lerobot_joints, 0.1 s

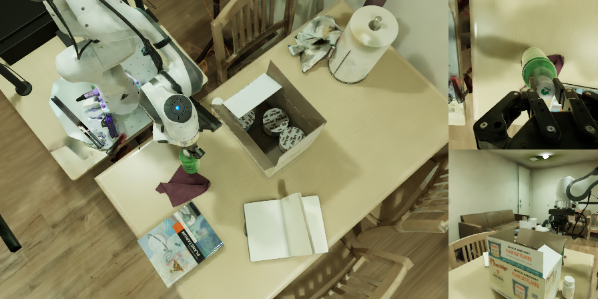R joints -10 -22 17 -151 7 129 85, 396 44 224, 0 -2 -100, 99 13 -1, 31. Camera 737 -87 1401, -22 18 -96, 64 77 0
{"j1.pos": -10.1, "j2.pos": -21.9, "j3.pos": 17.0, "j4.pos": -150.7, "j5.pos": 7.2, "j6.pos": 129.2, "j7.pos": 84.6, "grip.pos": 35}

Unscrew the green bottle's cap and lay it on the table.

{"j1.pos": -10.2, "j2.pos": -29.5, "j3.pos": 13.2, "j4.pos": -155.1, "j5.pos": 8.4, "j6.pos": 125.9, "j7.pos": 79.6, "grip.pos": 0}
